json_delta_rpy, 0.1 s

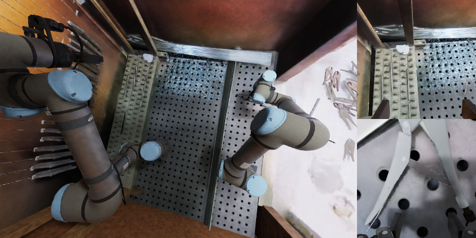R 628 -289 54, 0 -13 -99, -89 46 -6, 60. L 370 546 718, 48 0 -88, 2 -100 1, 87. Camera 186 61 1165, 7 17 -98, 27 -95 -14

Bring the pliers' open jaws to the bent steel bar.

{"right": {"position": {"x": -0.8, "y": -0.9, "z": 1.6}, "rotation": {"roll": 0.0, "pitch": 0.0, "yaw": 0.5}, "grip": 0.34}}
